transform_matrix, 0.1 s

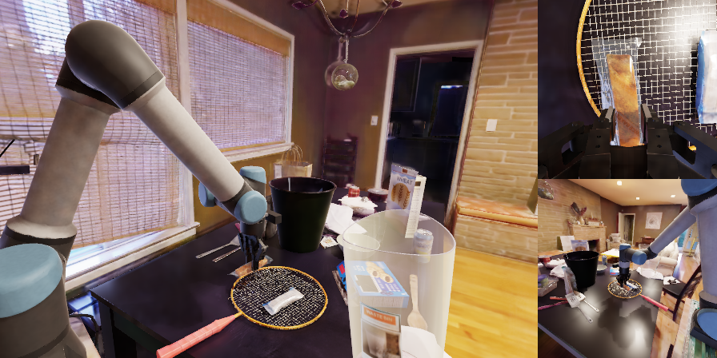R 530 24 94, 0 0 -100, -12 -99 0, 24. Camera -6 -563 545, 70 68 -22, 70 -71 2
matrix: 0.993 -0.121 0.000 0.530 -0.121 -0.993 0.002 0.024 0.000 -0.002 -1.000 0.094; gripper: 0.024

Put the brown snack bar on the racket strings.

matrix: 0.998 -0.060 0.000 0.540 -0.060 -0.998 0.002 -0.034 0.000 -0.002 -1.000 0.059; gripper: 0.000
